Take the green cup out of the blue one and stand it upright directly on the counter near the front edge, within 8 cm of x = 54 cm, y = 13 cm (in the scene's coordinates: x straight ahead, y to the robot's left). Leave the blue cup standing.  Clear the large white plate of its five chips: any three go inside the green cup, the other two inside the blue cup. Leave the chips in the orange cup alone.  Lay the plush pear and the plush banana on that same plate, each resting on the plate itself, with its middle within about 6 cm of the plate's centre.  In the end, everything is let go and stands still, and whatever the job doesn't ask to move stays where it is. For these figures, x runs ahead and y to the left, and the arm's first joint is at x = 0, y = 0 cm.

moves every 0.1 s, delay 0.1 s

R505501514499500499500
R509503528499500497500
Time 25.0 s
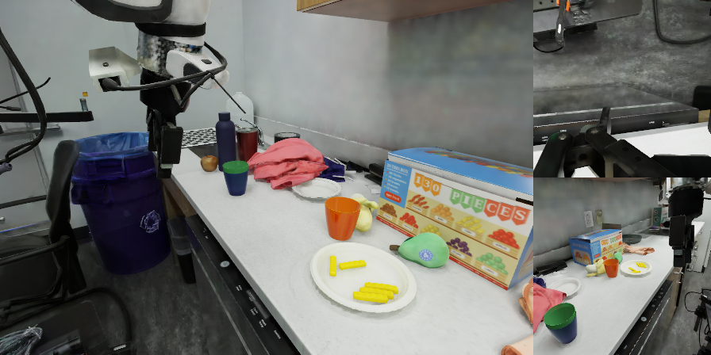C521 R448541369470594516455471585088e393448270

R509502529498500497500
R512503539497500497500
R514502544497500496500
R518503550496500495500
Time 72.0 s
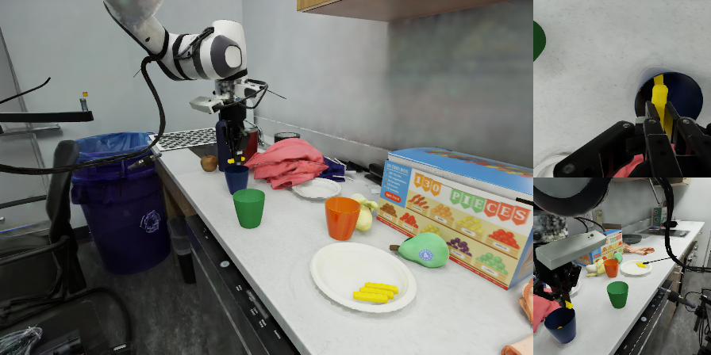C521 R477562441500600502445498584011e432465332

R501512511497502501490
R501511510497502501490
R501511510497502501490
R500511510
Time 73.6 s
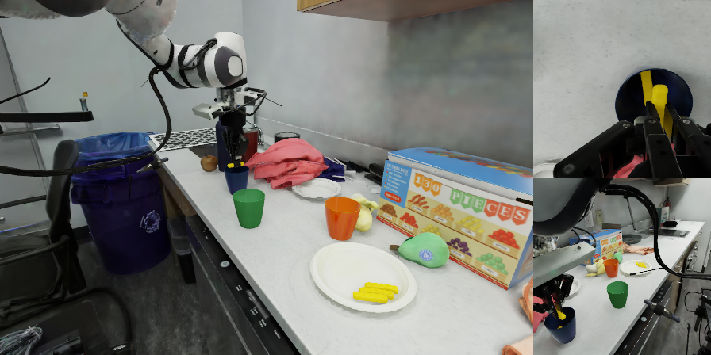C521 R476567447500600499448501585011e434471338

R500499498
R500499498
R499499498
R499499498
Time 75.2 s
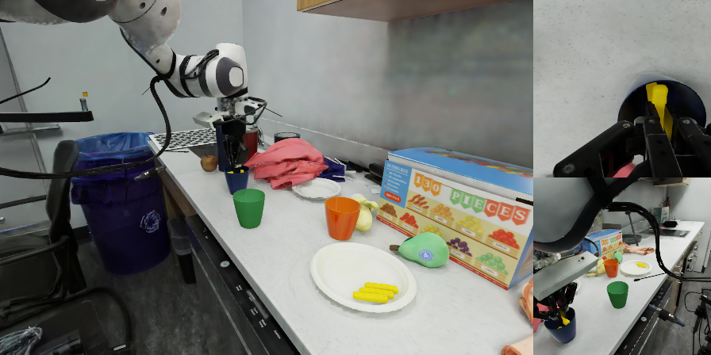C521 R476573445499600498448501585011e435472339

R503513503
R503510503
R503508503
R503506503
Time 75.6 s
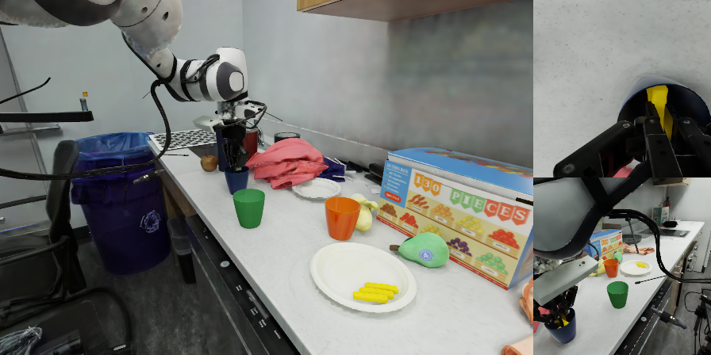C521 R476576445499600498448501585011e435473340

R503506503
R502505502
R502504501
R501502500
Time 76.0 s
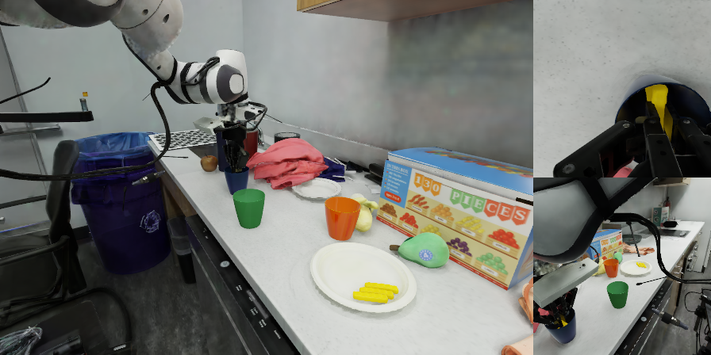C521 R476577446499600499448500585011e435473340

hold
hold
hold
hold
R500499500500500499514
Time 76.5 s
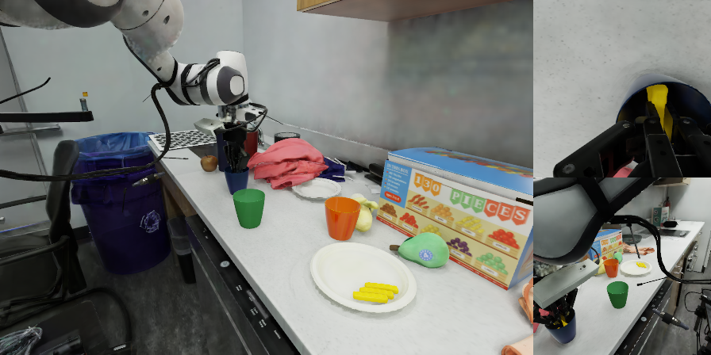C521 R477578446499600499448500585011e435473340

R500498500500500499514
R499498500500500499514
R499498499500500500506
R499484499
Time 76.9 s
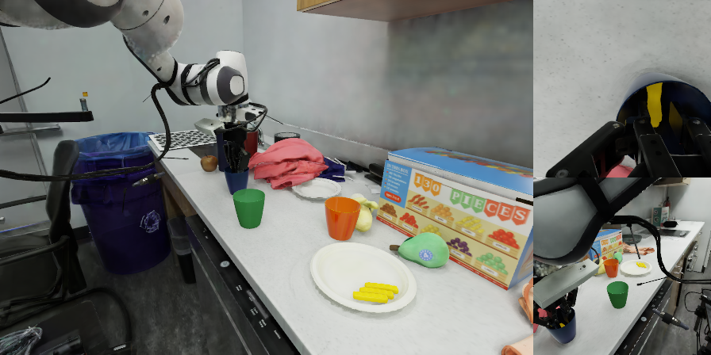C521 R477578446500600500448500585025e435473340

R499470499
R507458485500504500500
R515451470499508500500
R520461458499509501500
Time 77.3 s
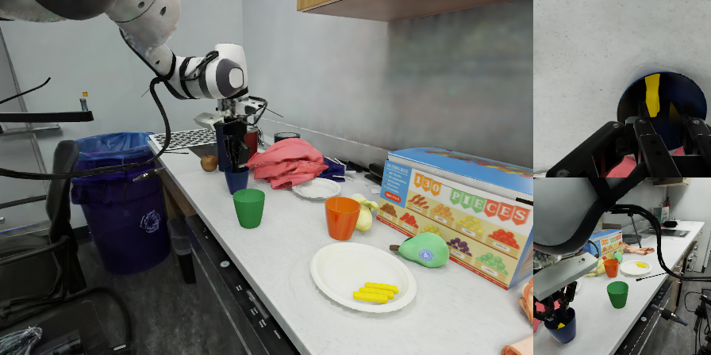C521 R478571446501600501449500586025e434471338

R520475450499510502500
R518487446499509503500
R509495459499507504500
R508498461500507504500
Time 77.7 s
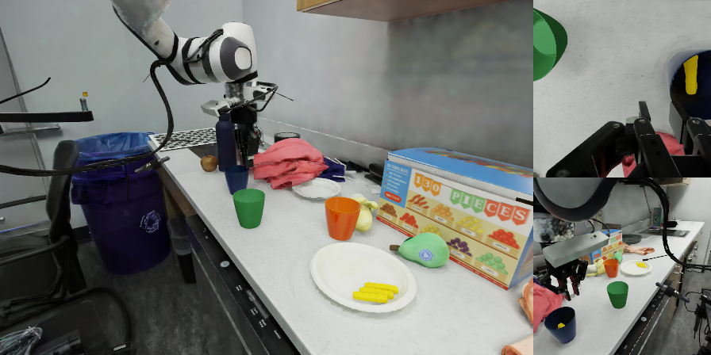C521 R487563434503600499457502590025e433464331

R509499463501507504500
R513500459502508503500
R509499468502506503500
R510498466502507503500
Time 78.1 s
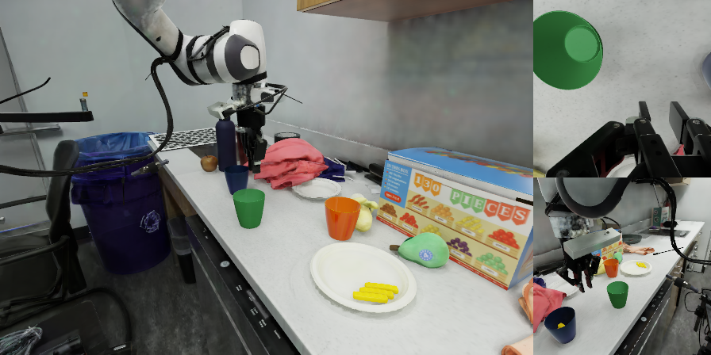C521 R491564425502600498463503593025e433461326

R510498464502507503500
R513499460503508503500
R509499469503506503500
R510499467503506502500
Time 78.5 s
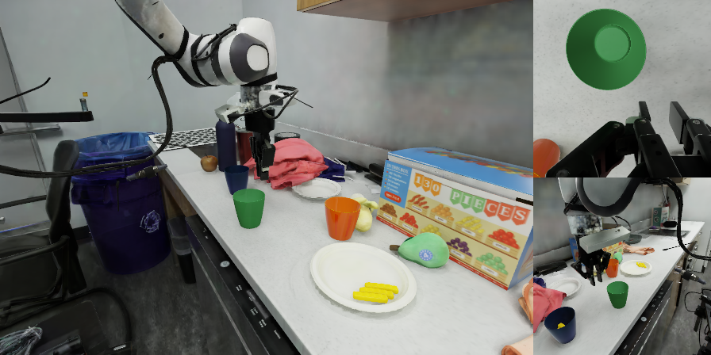C521 R497564414502600498469503595025e432458321

R511499466502506502500
R514500462502507502500
R510499470502506503500
R511499469503506503500
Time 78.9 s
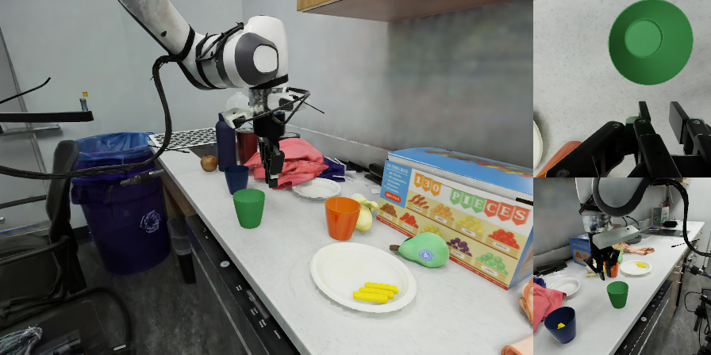C521 R503565402502600497477503597025e432456316

R512499468503506502500
R515500463503507502500
R510499471503505502500
R511499470503505502500
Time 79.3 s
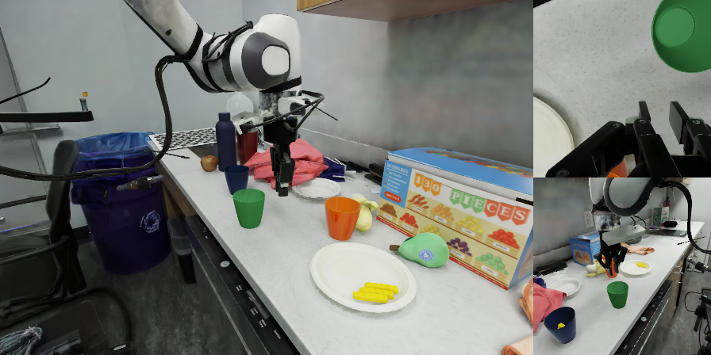C521 R509566392502600497485503599025e432454313

R512499469503505502500
R515500464503506502500
R511499472503504502500
R512499471503504502500
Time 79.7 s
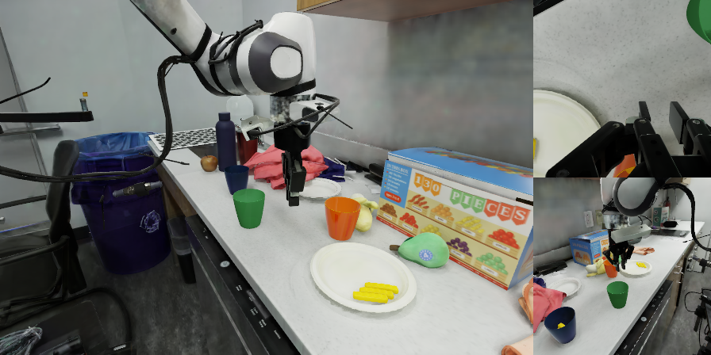C521 R514567382502600497492503600025e432453309

R513499470503505502500
R516500465503506502500
R512499473503504502500
R513499472503504502500
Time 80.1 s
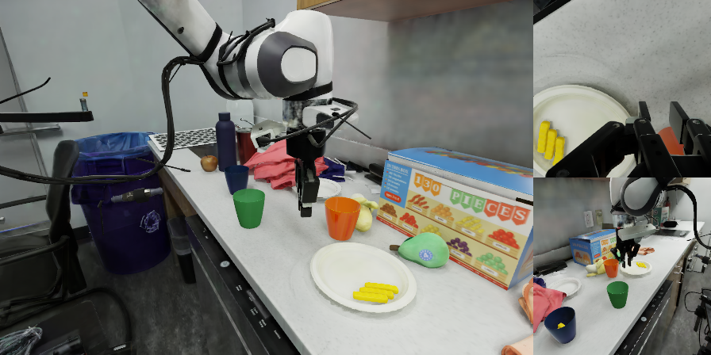C521 R519568372501600497500503600025e433452307

R514500471503504502500
R518501466503505501500
R513500474504503501500
R514501472504504501500
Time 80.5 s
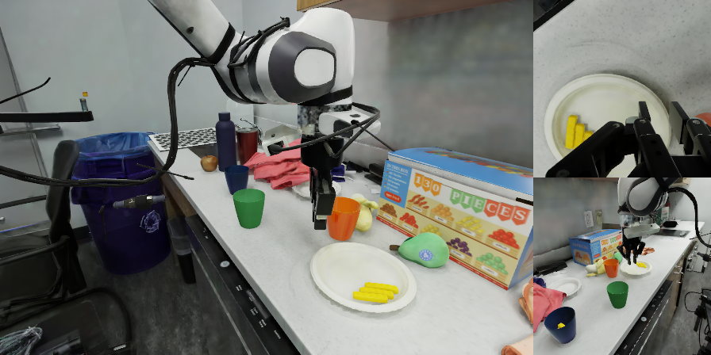C521 R525570362501600497506503600025e434452305

R514502471504505502500
R517503466503506502500
R513502475503503501500
R515505475503503501500
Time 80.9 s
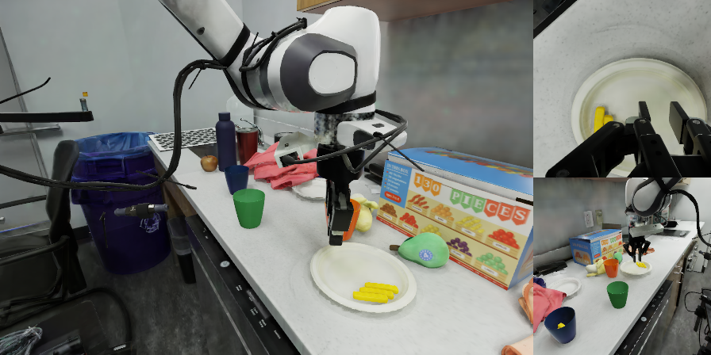C521 R529571353501600497513503599025e435452303

R514507478503503501500
R515509478503504501500
R515510479503503501500
R513509485503502501500
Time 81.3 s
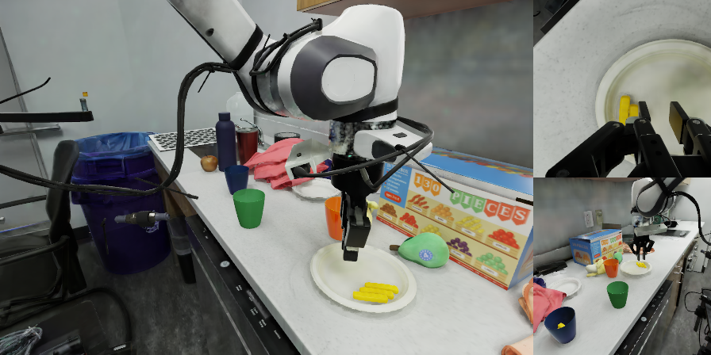C521 R533572344501600497518502598025e436452301

R510511491503501501500
R508512495
R507512497502500501500
R507512498
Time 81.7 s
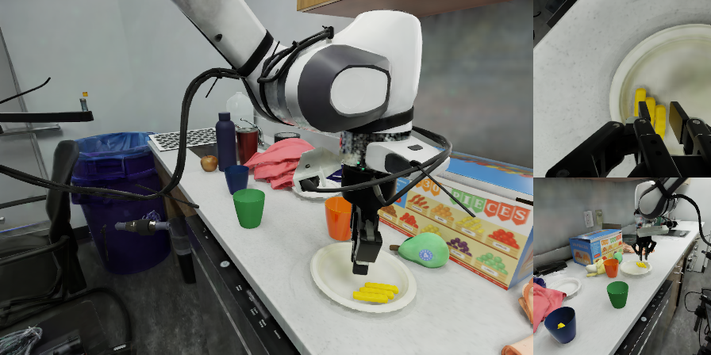C521 R536575339501600498522502597025e437452301

R507511498
R507510498503500501500
R507510497
R507508498
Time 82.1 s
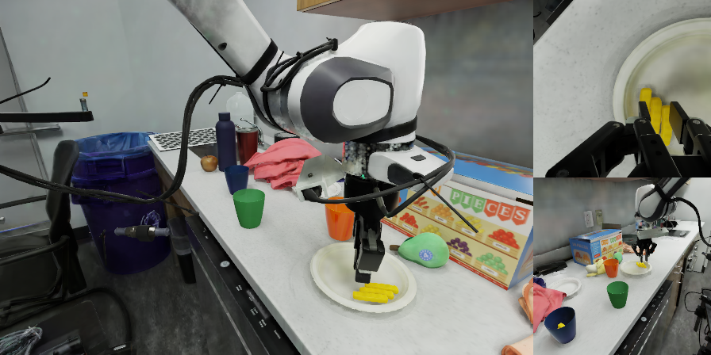C521 R537578337501600498524502597025e439453302

R505506499
R504504501
R504503503
R503502503
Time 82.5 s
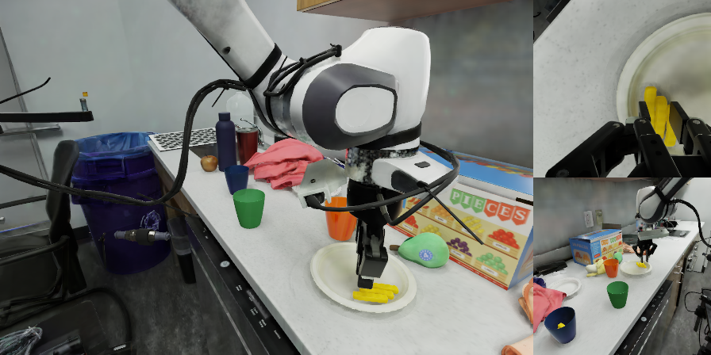C521 R538579336501600498524502597025e440454302

R503502503
R503502502
R503502502
R503501503
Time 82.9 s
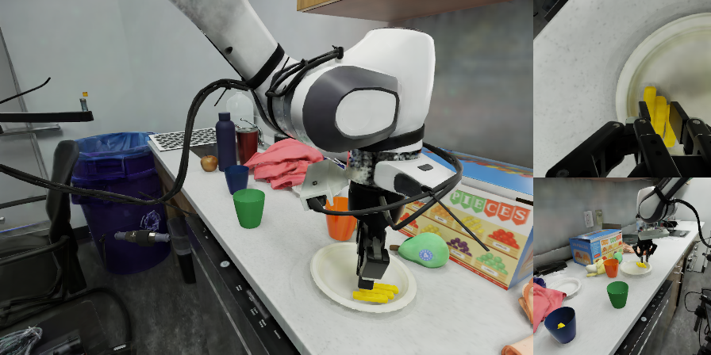C521 R538579336500600500523500597025e440454302

R502500503
R502499503
R502499502
R502499501
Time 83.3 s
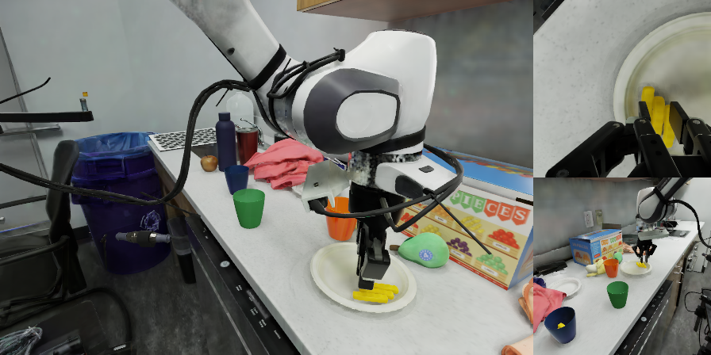C521 R538580337500600501522499597025e440454302

hold
hold
hold
hold
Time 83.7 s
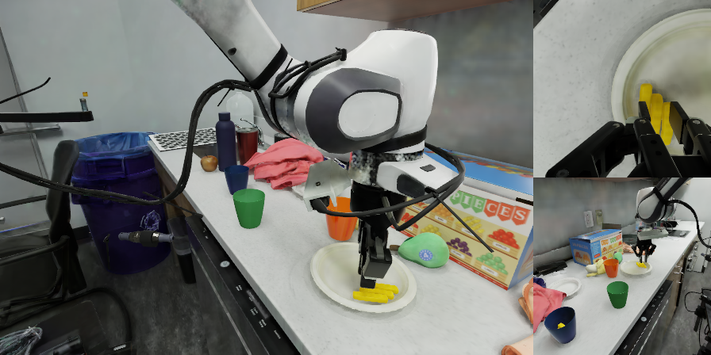C521 R539580337501600500522499597025e441454302

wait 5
R496505500499501501510
R494510501499501501510
R494510501500501500507
R494512501
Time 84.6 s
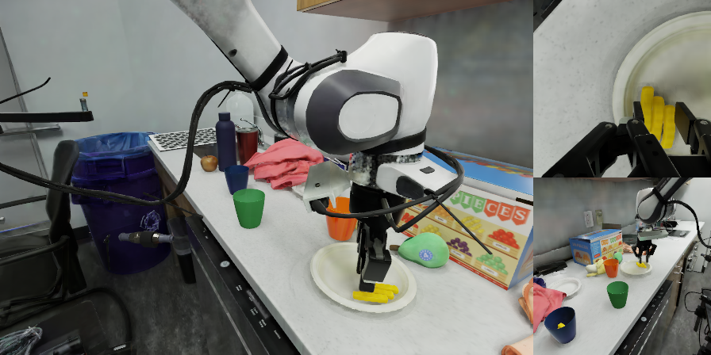C521 R538580337500600500522500597035e441454302

R494512501
R494512501
R494511501
R497510502
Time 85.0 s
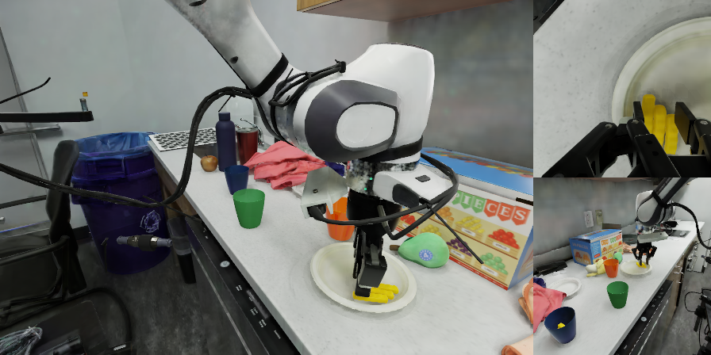C521 R537583337498600500523501597035e442455303

R499510503
R501511503
R501510503
R501508503
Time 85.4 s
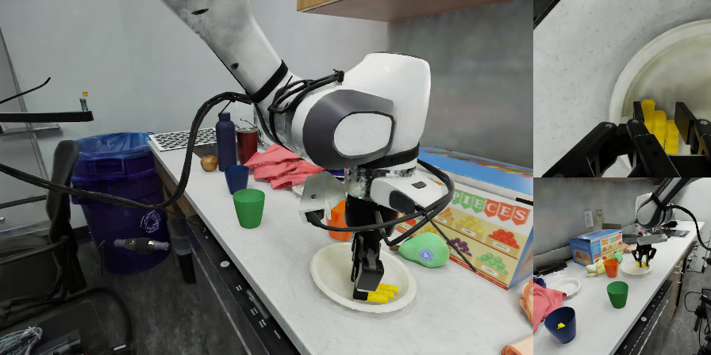C521 R537586338498600500523501597035e443456304

R501505502
R501503502
R501502501
R501502501
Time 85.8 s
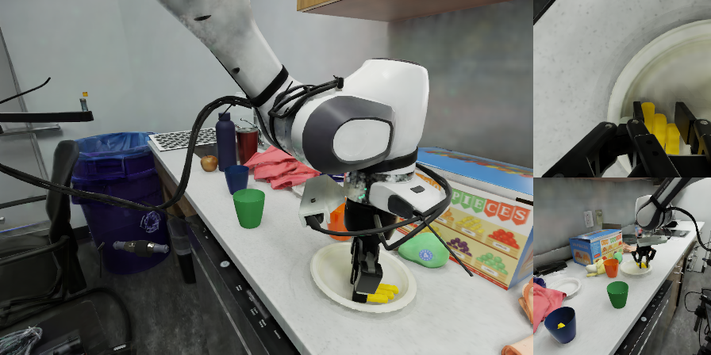C521 R537587338498600500523501597035e444456305

R500502501
R498502500
R498502500
R498501500
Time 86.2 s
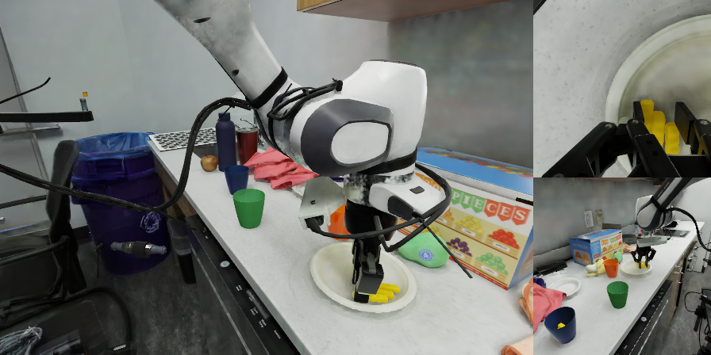C521 R537587338500600500523500597035e444456305

hold
R498499500
R498499500
R498499500
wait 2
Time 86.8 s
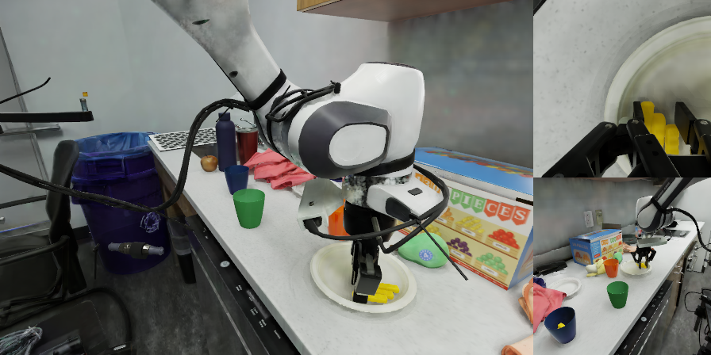C521 R537588339500600500523500597035e444456305

hold
hold
R500498499499500500465
R500498499499500500465
R500498499499500500468
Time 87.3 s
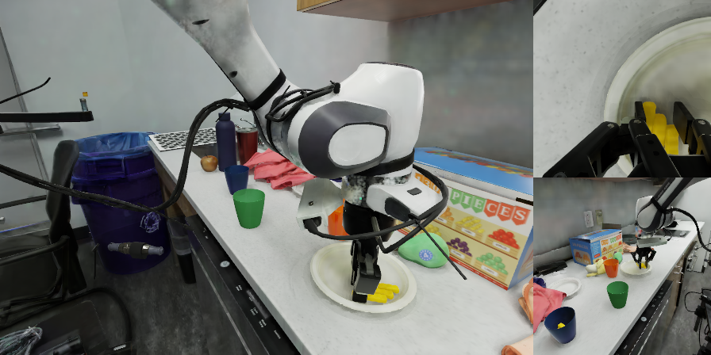C521 R537588339500600500523500597032e444456305

R500498499499499500477
R500492498499499501477
R500487498499499501477
R494473504500499505490
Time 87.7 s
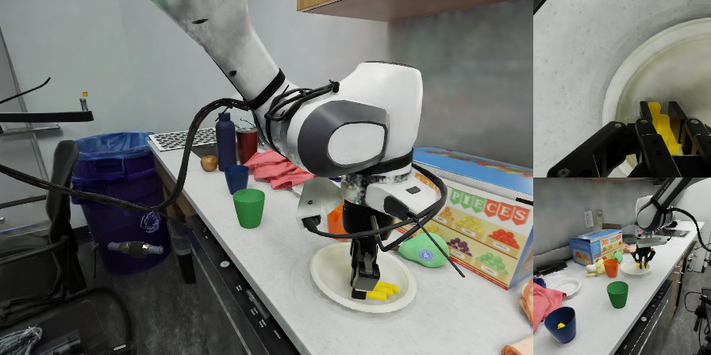C521 R537587339500600500523500597023e443456305

R488461511501499510490
R477453527503499516490
R468450541505500521490
R466459547506500521490
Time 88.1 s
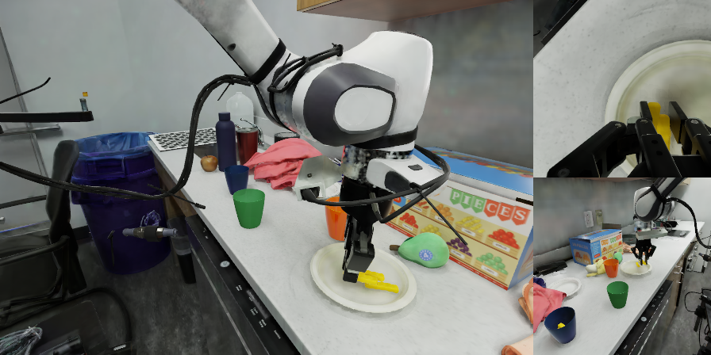C521 R531578342490599501524501597023e440454303

R469469547505499519490
R473477543505499518490
R482486533503500514490
R484488533503500514490
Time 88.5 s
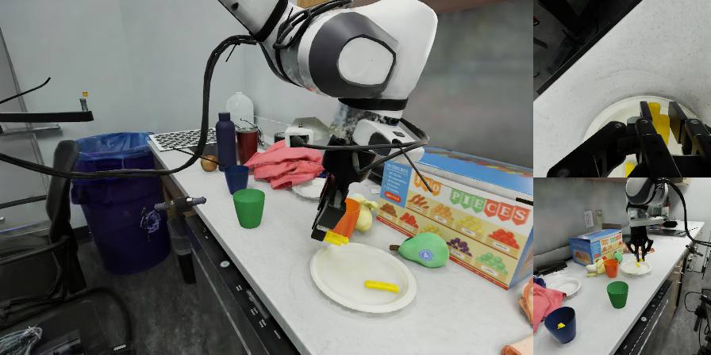C521 R520567354472596507523500597023e439454303

R483489535503501515490
R480488539503501516490
R486491534503500513490
R485491536503500513490
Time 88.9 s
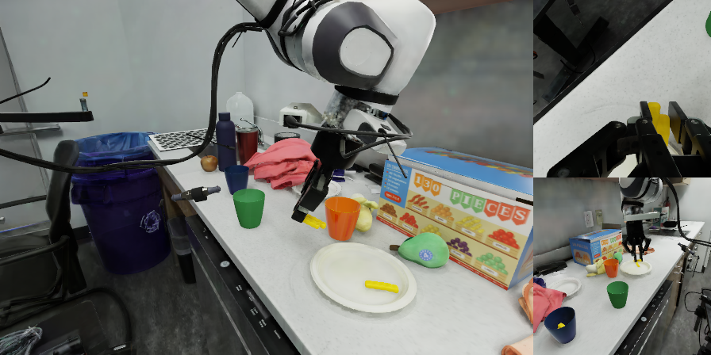C521 R513563361461592509523500597023e440455305

R483490538503500515490
R479488541504501516490
R485491535503500513490
R485491536503500514490
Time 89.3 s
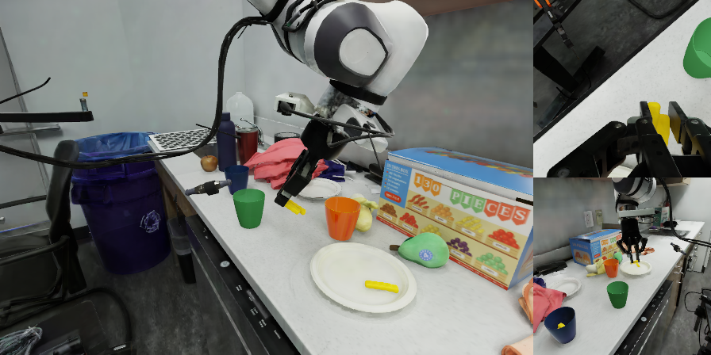C521 R504558371448585512523500597023e442457308

R482491538503500515490
R479489542503501517490
R485492536503501514490
R485494537503500514490
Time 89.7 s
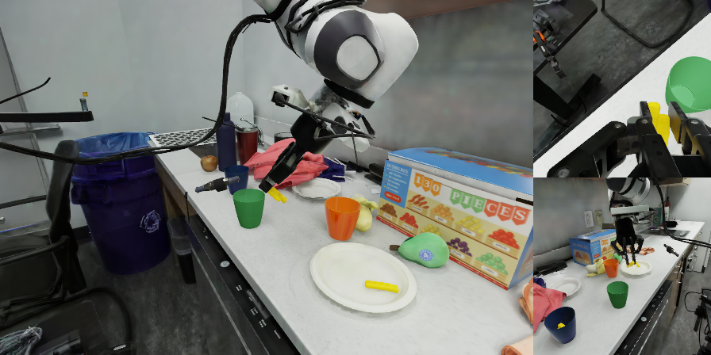C521 R497555380438577515523500597023e445459311

R485495536503500514490
R484496536503500514490
R487497533503500512490
R491498528502500510490
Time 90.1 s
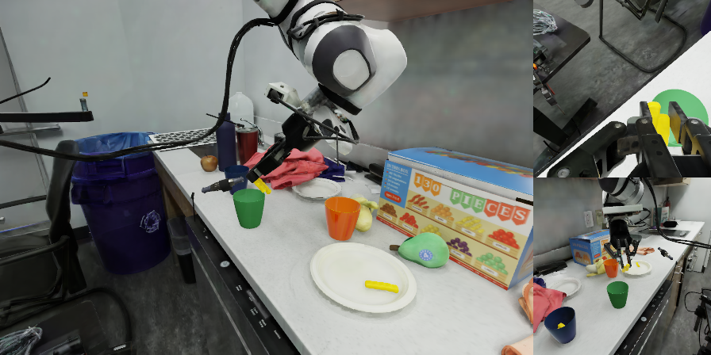C521 R490553389429568517523500597023e448462314

R495501523502501509490
R497503520502501508490
R499505518502501507490
R500506516502501506490
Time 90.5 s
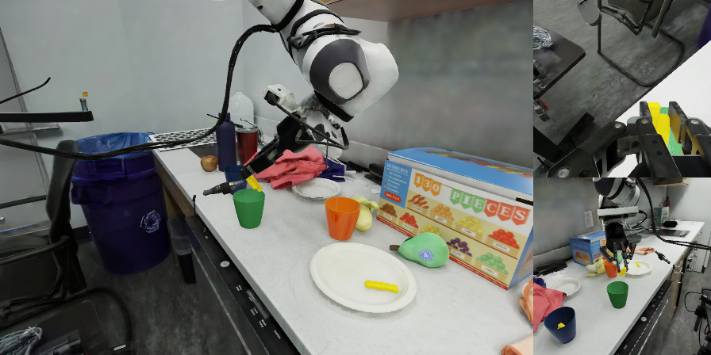C521 R486553393425563518523501597023e449464316

R500505516502500506490
R500505516502500506490
R500504516502500505490
R501504515502500505490
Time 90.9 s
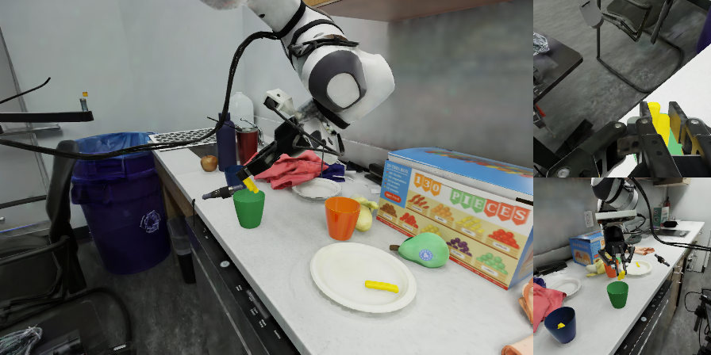C521 R484555396423561518523501597023e451465317

R503502512501501504490
R505501511501501503490
R506500509501501503490
R506499509501501503490
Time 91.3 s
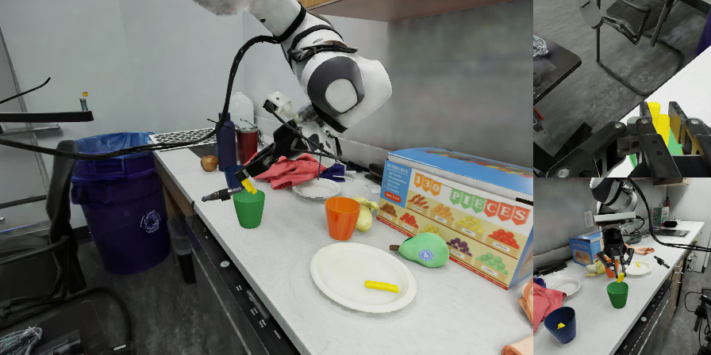C521 R483556397422559518523501597023e451466318

R506500509501501503490
R506500509501501503490
R505501508
R504501505
R503500502
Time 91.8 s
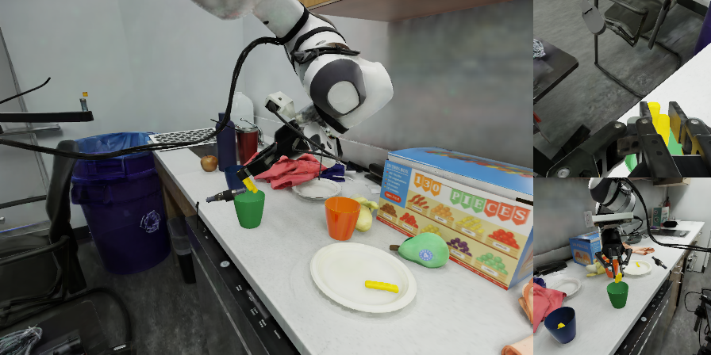C521 R484556399421558519524501597023e452467319

R502499500
R501498499
R500497499
R499498499
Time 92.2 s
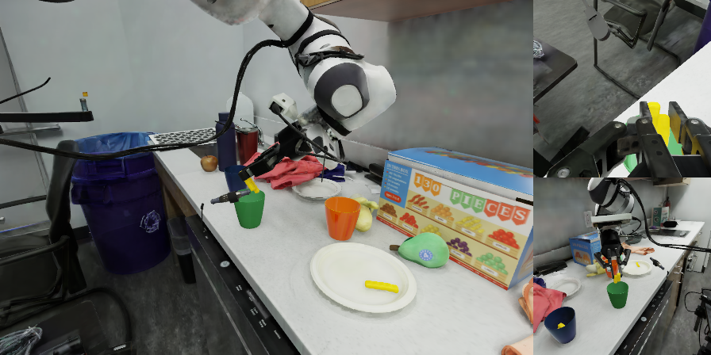C521 R485556399420557519524501597023e454469319

R498499499
R498499499
R498500499
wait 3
R499511499
R499521499
R499528499
R500527500
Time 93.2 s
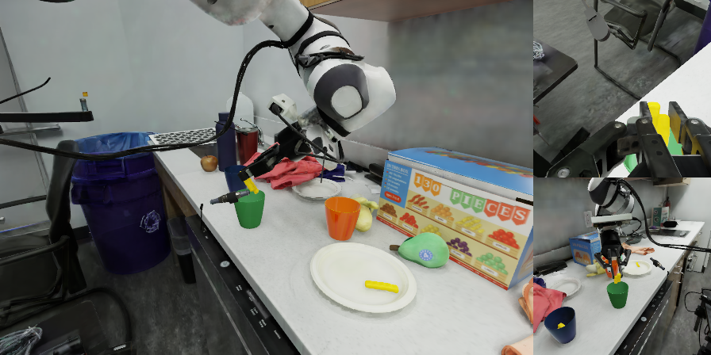C521 R485557399420557519524501597023e454469319

R501527501
R501525501502499498490
R501523501503498498490
R501521501503498498490
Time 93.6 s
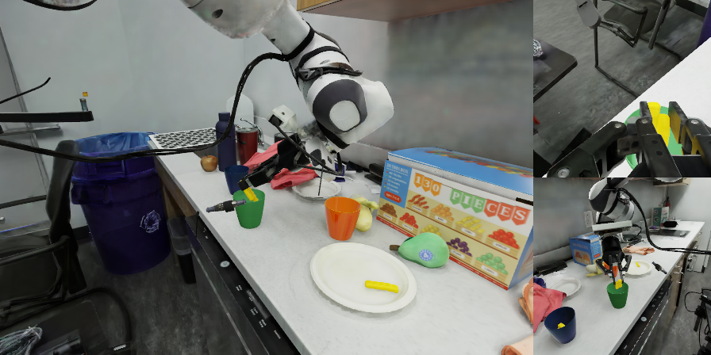C521 R484563399420556519525503597023e455471320

R501520501502498498490
R502519501502499498490
R502519501502499498490
R502519501502499498490
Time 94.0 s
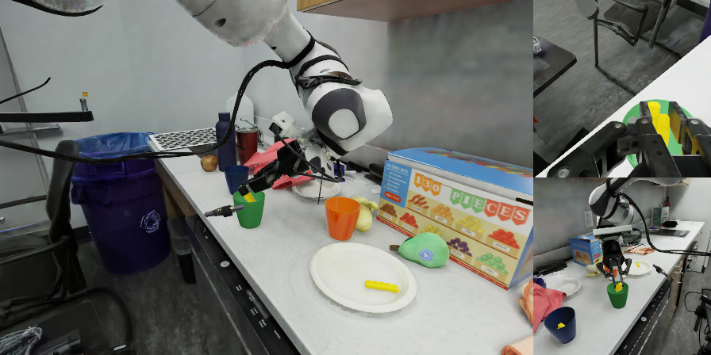C521 R484566398419556519525503597023e456472321

R501516501502499498490
R501513501502498498490
R501510501503498497490
R502509502503498497490
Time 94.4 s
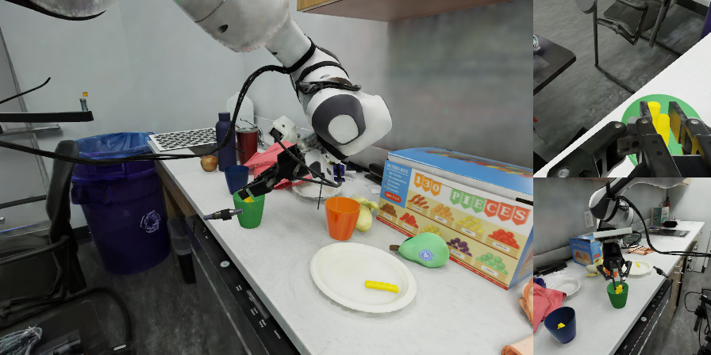C521 R484568398419556519525503597023e457473321

R502509501502499497490
R501509501502499498490
R500508500
R500506500
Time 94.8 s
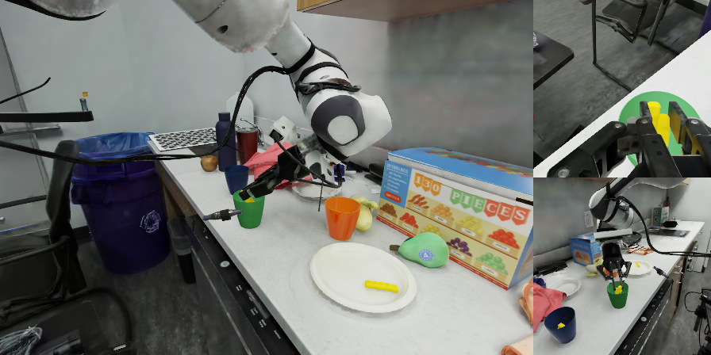C521 R485569399420557520524501597023e457473321

R500504500
hold
hold
hold
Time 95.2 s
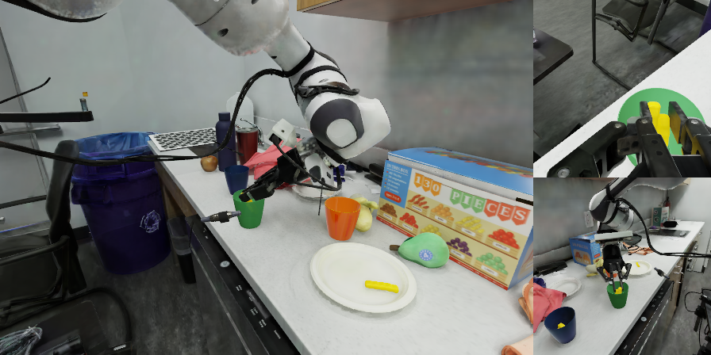C521 R485570399420557520524500597023e457473322

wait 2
R501499499500500499514
R501499499500500499509
R501499499500500499509
hold
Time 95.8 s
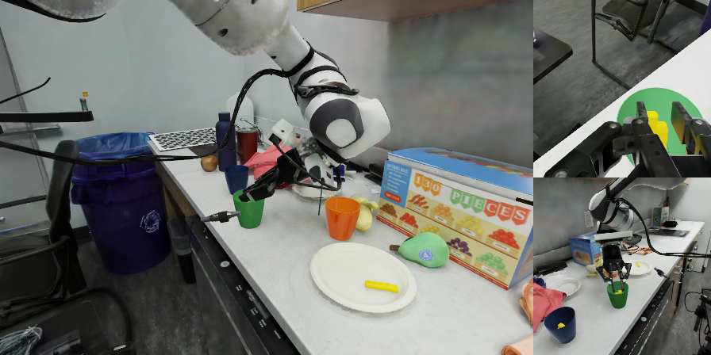C521 R485571399420557520524500597031e457473322

R503485497499500497500
R505472494499500495500
R516471485497500491500
R525473475496500488500
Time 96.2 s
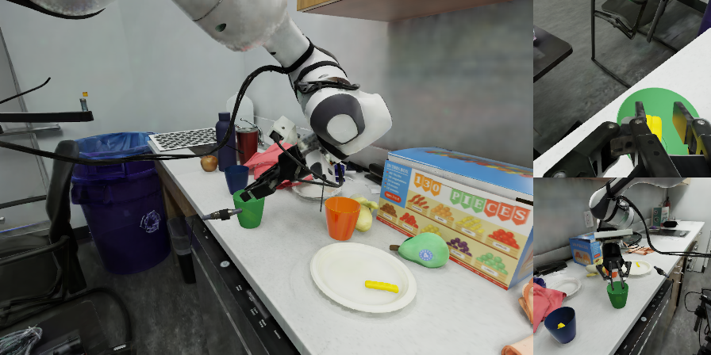C521 R486569399421558520524499597031e456472321

R531480468495501486500
R523488475496502490500
R522495474496502490500
R523501472496501489500
